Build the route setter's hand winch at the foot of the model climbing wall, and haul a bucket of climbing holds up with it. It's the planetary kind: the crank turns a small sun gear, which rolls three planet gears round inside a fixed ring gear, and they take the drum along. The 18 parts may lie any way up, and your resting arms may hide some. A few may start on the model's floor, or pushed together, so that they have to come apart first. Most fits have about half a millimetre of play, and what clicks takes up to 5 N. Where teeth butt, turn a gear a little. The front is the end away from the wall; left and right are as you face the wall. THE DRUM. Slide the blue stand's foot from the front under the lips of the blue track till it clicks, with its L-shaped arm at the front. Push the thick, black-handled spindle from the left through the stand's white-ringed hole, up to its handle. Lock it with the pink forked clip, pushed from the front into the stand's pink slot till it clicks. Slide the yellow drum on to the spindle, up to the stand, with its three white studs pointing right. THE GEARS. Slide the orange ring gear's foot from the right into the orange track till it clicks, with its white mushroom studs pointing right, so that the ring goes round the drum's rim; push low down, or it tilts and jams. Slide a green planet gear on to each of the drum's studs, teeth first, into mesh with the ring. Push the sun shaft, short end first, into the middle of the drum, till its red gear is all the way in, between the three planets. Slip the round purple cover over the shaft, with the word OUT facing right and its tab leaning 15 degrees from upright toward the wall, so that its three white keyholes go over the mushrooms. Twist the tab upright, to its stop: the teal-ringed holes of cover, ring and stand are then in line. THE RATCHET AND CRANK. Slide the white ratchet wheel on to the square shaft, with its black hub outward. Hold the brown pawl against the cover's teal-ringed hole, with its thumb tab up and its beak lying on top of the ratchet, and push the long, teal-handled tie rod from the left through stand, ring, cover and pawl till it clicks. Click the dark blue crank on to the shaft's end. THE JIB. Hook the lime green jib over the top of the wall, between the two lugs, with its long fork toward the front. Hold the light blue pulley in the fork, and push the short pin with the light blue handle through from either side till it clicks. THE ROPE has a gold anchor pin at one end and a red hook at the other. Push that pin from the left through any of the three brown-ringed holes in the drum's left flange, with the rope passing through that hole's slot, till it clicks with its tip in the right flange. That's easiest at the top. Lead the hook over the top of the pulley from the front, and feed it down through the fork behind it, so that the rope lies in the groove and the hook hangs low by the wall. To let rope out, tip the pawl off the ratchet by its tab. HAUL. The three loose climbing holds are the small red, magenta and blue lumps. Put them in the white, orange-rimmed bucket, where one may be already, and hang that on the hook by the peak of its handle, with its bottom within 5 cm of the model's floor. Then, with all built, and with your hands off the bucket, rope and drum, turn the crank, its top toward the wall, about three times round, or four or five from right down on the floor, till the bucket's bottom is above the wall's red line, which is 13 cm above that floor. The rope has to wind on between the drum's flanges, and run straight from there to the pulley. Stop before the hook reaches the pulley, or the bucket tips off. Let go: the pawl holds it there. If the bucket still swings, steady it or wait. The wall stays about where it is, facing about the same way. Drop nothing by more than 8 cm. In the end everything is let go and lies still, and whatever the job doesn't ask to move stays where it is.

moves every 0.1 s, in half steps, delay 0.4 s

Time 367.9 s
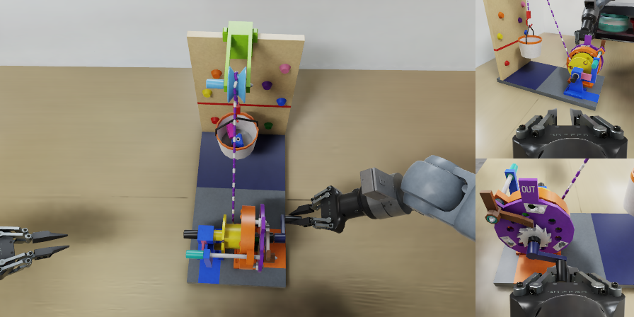C563 R533707317429570502503499600016e635605256 L426683299583546530535498406021e368602199

R500506438
R497496442
R497496458
R496482462
R497468456
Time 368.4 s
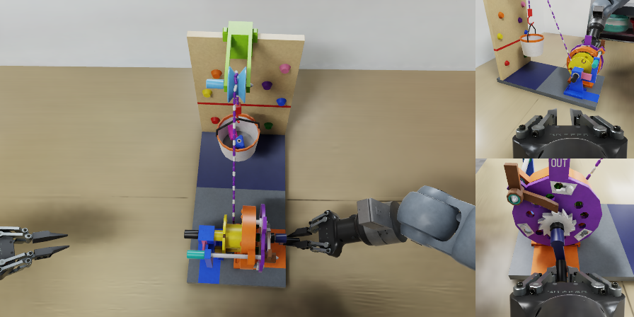C563 R532714307429570503503498600016e637609252 L426683299583546530535498406021e368602199

R494464464
R493468478
R495480488
R496490496
R496496498
